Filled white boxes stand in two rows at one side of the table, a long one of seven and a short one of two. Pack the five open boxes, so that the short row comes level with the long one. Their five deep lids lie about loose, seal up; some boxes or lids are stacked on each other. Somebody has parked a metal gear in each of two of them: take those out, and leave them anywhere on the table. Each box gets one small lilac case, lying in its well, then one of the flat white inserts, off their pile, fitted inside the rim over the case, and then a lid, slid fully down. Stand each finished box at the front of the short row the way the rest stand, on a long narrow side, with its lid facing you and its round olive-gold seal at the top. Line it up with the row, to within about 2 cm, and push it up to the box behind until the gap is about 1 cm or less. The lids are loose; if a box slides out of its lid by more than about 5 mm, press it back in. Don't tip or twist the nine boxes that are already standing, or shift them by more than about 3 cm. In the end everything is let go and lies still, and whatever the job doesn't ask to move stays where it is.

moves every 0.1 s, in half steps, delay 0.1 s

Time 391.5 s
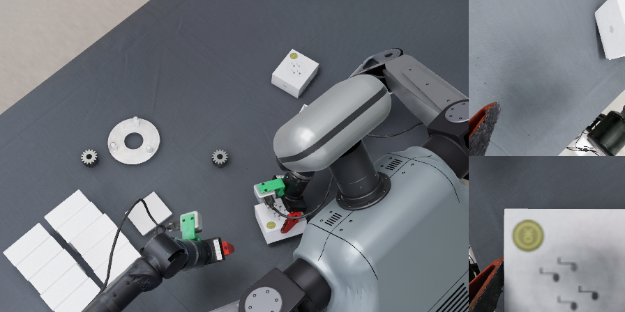C565 R529836365466583456475537589088 L492817336532590529592463514091

R504496530480530494490
R508496528479530495490
R507500521489518497490
R508500517489516497490
R508500517484520498490
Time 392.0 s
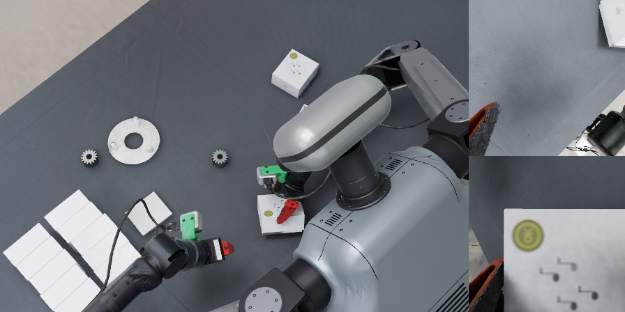C565 R528834369459577451494551586088 L492817336532590529592463514091

R508500517484520498490
R511502517487518498490
R510502513487518498490
R511502511487518498490
R513502510490512498490
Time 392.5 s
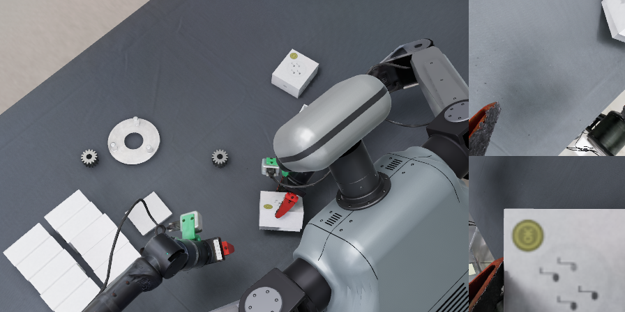C565 R529834371451570448507563578088 L492817336532590529592463514091

R513502510492510500490
R511502509492512500490
R513502507492512500490
R511502506493510498490
R511504509493510498490
